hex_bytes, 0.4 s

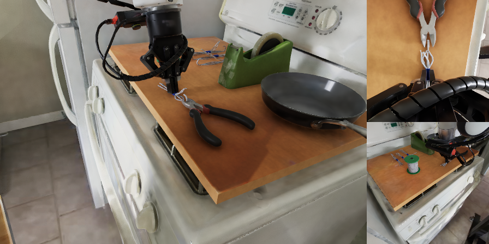R -13 256 522, 16 96 -23, -82 0 -57, 8. Camera 336, 3 56 83, 100 -5 0

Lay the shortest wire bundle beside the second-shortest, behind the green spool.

82975F5498917FC637FEE
